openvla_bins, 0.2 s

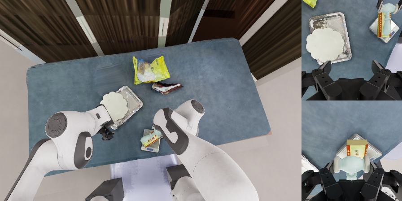R 40 171 900, -46 45 76, 52 84 -19, 66. L -204 115 769, 18 14 97, 53 82 -22, 85. Camera 1009, 0 -23 -97

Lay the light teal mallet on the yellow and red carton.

124 135 133 121 124 127 79 128 128 128 128 128 128 254
